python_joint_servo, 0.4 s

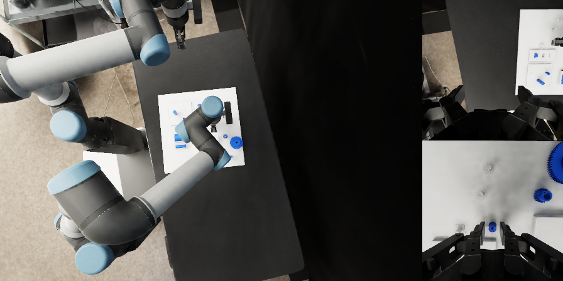R joints -154 -51 88 -127 -90 34, 554 168 33, 0 0 -100, -14 -99 -1, 25. L joints -172 -84 92 -98 -90 16, 510 454 301, 0 0 -100, -15 -99 0, 85. Camera 500 -19 1081, 2 9 -100, 97 -25 0
right.servo_j([-2.688, -0.892, 1.534, -2.216, -1.569, 0.594])
right.gripper.move(0.025)
left.servo_j([-3.006, -1.461, 1.608, -1.714, -1.569, 0.288])
left.gripper.move(0.085)

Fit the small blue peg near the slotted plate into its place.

right.gripper.move(0.000)
